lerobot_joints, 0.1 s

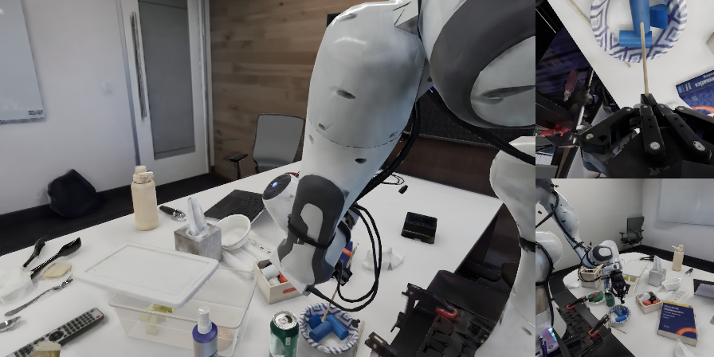R joints 74 46 -55 -147 21 148 109, 358 -59 155, -22 -53 -82, 94 -35 -3, 5. Camera 89 543 646, 62 -71 -34, -75 -67 3
{"j1.pos": 74.4, "j2.pos": 46.4, "j3.pos": -54.5, "j4.pos": -146.6, "j5.pos": 21.4, "j6.pos": 147.7, "j7.pos": 108.6, "grip.pos": 5}

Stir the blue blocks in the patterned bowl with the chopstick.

{"j1.pos": 78.1, "j2.pos": 50.9, "j3.pos": -56.7, "j4.pos": -141.9, "j5.pos": 18.9, "j6.pos": 140.2, "j7.pos": 114.1, "grip.pos": 0}
